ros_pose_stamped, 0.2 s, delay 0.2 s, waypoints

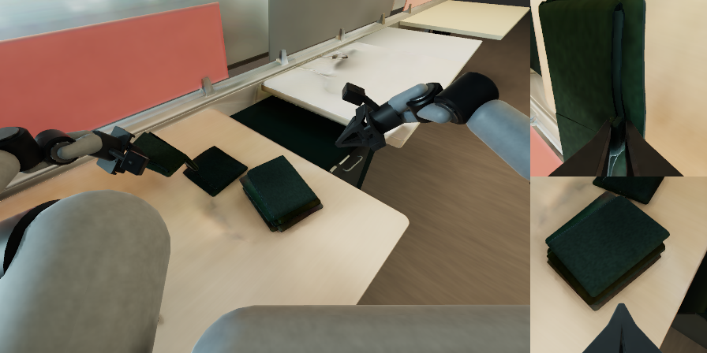R 535 -111 196, 16 69 -71, 98 -22 0, 0. L 543 389 146, 51 -36 -79, -64 45 -62, 10. Base. Camera 65 62 546, 71 2 -70, 1 -100 -2
right_pose: {position: {x: 0.5345, y: -0.1107, z: 0.1962}, orientation: {x: -0.721, y: -0.578, z: -0.299, w: 0.237}}
right_gripper: {position: 0.0000}
left_pose: {position: {x: 0.5425, y: 0.3887, z: 0.1457}, orientation: {x: -0.436, y: 0.838, z: -0.292, w: 0.150}}
left_gripper: {position: 0.0102}
base: {forward: 0.0000, left: 0.0000, turn_left: 0.000}

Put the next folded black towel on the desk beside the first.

right_pose: {position: {x: 0.5345, y: -0.1106, z: 0.1959}, orientation: {x: -0.721, y: -0.578, z: -0.301, w: 0.236}}
left_pose: {position: {x: 0.5424, y: 0.4136, z: 0.1331}, orientation: {x: -0.452, y: 0.830, z: -0.288, w: 0.152}}
left_gripper: {position: 0.0000}
base: {forward: 0.0000, left: -0.0001, turn_left: 0.000}
